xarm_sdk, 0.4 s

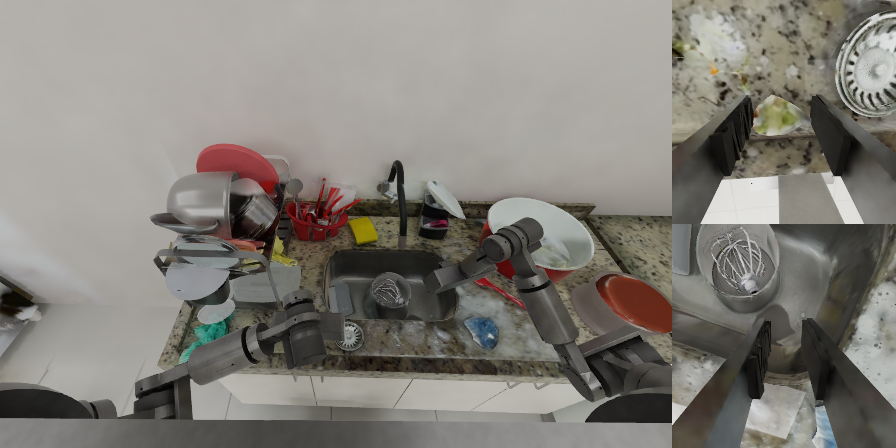R 515 -309 71, 25 8 -97, 32 -95 0, 22. L 368 58 47, 14 -6 -99, -5 -100 5, 40. Base. Camera 62 1 846, 68 0 -74, 1 -100 0
right.set_servo_cartesian([514.9, -309.1, 70.6, 180.0, -15.0, 18.7])
right.set_gripper_position(192)
left.set_servo_cartesian([368.0, 58.5, 46.6, 177.1, -7.9, -2.4])
left.set_gripper_position(352)
base.move(0.0, 0.0, 0.0)

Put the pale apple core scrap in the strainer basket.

right.set_servo_cartesian([514.9, -309.0, 70.6, 180.0, -15.0, 18.6])
right.set_gripper_position(197)
left.set_servo_cartesian([377.8, -24.3, 39.8, 179.7, -8.4, -6.1])
left.set_gripper_position(324)
